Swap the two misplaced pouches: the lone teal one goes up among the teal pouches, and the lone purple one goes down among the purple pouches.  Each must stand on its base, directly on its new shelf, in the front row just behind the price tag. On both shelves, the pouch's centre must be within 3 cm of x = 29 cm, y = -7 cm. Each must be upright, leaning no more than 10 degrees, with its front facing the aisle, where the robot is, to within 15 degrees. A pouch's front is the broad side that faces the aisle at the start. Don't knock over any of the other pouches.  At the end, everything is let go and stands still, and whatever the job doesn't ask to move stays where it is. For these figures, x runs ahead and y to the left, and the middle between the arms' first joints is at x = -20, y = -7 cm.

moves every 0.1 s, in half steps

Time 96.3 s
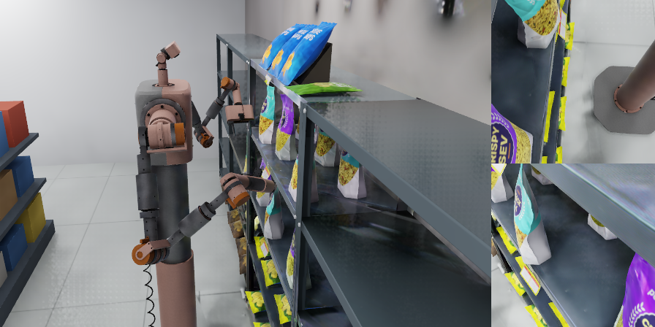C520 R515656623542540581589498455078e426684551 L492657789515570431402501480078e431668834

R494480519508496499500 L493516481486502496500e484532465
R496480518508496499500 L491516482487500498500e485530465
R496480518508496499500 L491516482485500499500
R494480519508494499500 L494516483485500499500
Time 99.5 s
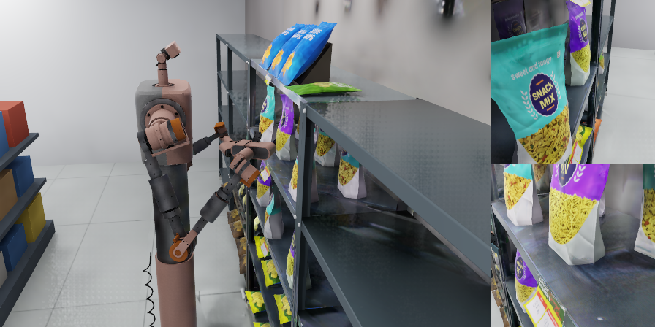C520 R515623656535504593594498465078e446689575 L495679764539508408408501461078e403692784

R505488526 L512508481493496498500
R507488525504500501500 L514508480495496498500
R508488523 L514506480495494498500
R507488525504500501500 L514506480493494498500e476500498
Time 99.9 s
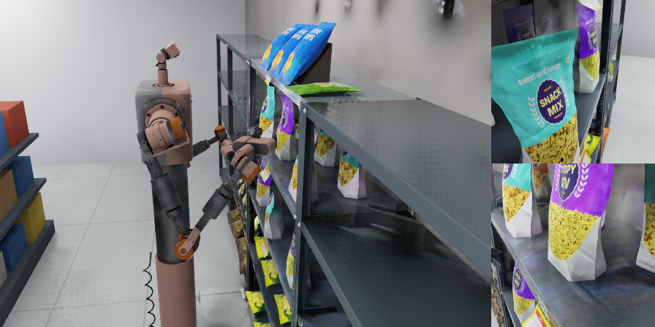C520 R516620661536501593593497464078e449689580 L498680761544504410410501456078e401692781

R507486525506500500500 L514506480493494498500e470500506
R507488525507500502500 L512508481495494498500
R507488525 L514506480495494498500
R507488525504500501500 L514506480495494498500e482500498
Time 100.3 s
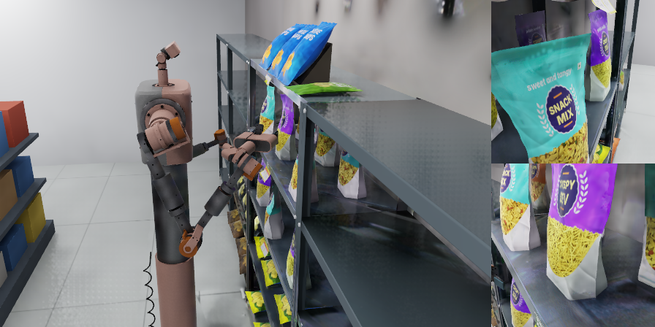C520 R518617665537497593593498463078e450689584 L501682758548500413413501452078e397692779

R507488525504502501500 L515506482495494498500e477500506
R507488525504502501500 L512506481496494499500
R507486525 L514506480495494498500
R507488527504500501500 L516504479494494496500e484500502
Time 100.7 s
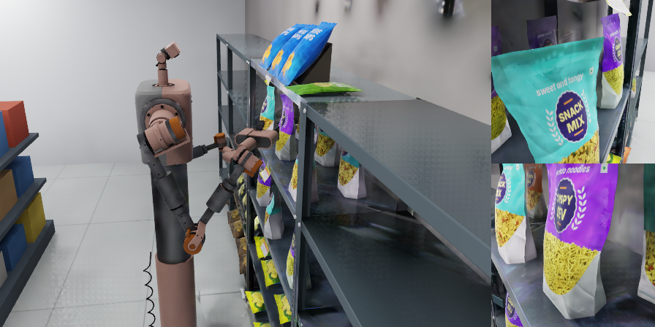C520 R520614670538495592592498461078e452689589 L504683756553497415415502447078e394692778

R507488525506500500500 L516506479493494498500e479498512
R505490526 L512508479496494499500
R507488525504500501500 L512506481495494498500
R507486525506500500500 L514504480494494496500e486500503
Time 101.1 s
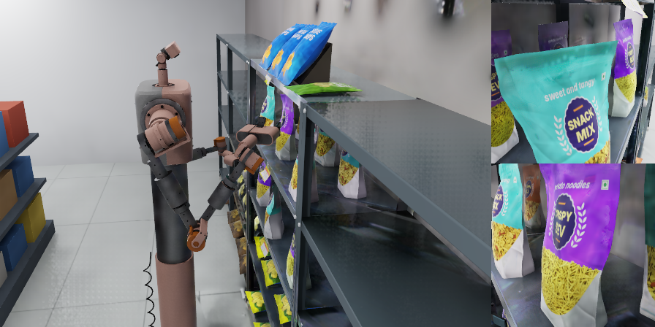C520 R521610675539491592592498460078e453689594 L507685753558494419418502442078e391692778

R507488527 L517506481495494498500e484498514
R507490525504500501500 L512506481496496499500
R507488525 L514506480495494498500
R507488527505500502500e510496505 L516506479494492496500e490500501
